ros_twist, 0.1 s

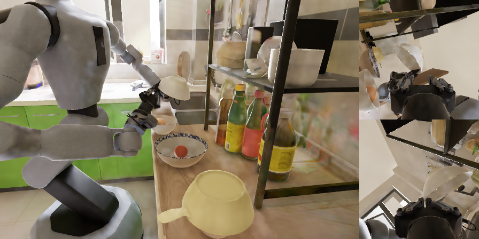R 331 51 231, 16 83 54, 59 35 -72, 5. L 316 161 194, 21 -90 37, -33 29 90, 38. Camera 573 -773 392, -18 92 -35, 98 19 1

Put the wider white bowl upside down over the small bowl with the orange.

right_twist: {linear: {x: -0.081, y: 0.063, z: -0.146}, angular: {x: -0.22, y: -0.69, z: -0.73}}
right_gripper: {position: 0.000}
left_twist: {linear: {x: -0.104, y: 0.093, z: -0.150}, angular: {x: 0.81, y: -0.02, z: -0.23}}
left_gripper: {position: 0.047}
